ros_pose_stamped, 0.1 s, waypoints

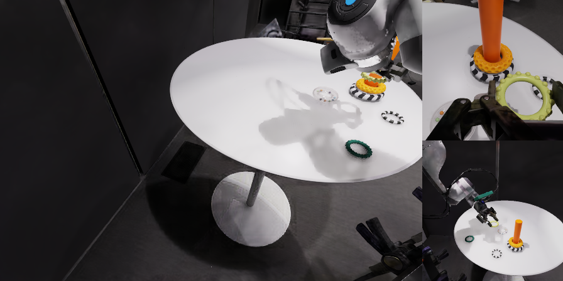R 555 -107 142, 9 -82 -56, -99 -13 3, 65. Camera 285 530 415, 62 -30 -73, -43 -90 1
pose: {position: {x: 0.5555, y: -0.1067, z: 0.1424}, orientation: {x: 0.668, y: -0.577, z: 0.343, w: 0.320}}
gripper: {position: 0.0649}

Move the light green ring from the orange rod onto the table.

pose: {position: {x: 0.5523, y: -0.0892, z: 0.0998}, orientation: {x: 0.657, y: -0.578, z: 0.363, w: 0.321}}
gripper: {position: 0.0434}
